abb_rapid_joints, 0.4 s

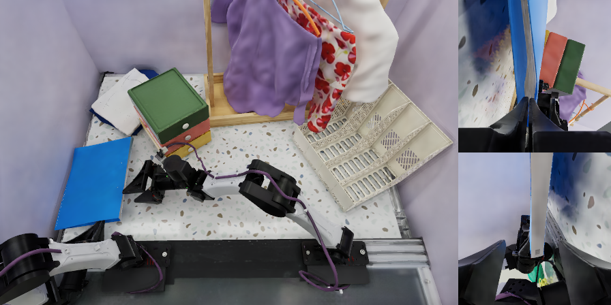R joints 66 141 93 33 -20 87, 176 326 91, 5 97 -25, -7 -25 -97, 67. L joints 120 116 35 -71 59 50, 87 421 71, 97 4 -23, 21 27 94, 3. Camera -157 31 973, 48 -1 -88, -1 -100 1
T_ROB_R: MoveAbsJ [66.1,141.1,92.8,32.8,-20.4,87.0], vmax, fine, tool0;
T_ROB_R: g_MoveTo 67.0;
T_ROB_L: MoveAbsJ [120.1,115.9,34.8,-71.4,59.4,50.2], vmax, fine, tool0;
T_ROB_L: g_MoveTo 3.2;

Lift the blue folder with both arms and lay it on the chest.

T_ROB_R: MoveAbsJ [67.1,146.5,101.3,29.5,-19.4,87.5], vmax, fine, tool0;
T_ROB_R: g_MoveTo 67.9;
T_ROB_L: MoveAbsJ [120.1,115.9,34.8,-71.4,59.4,50.5], vmax, fine, tool0;
T_ROB_L: g_MoveTo 0.0;
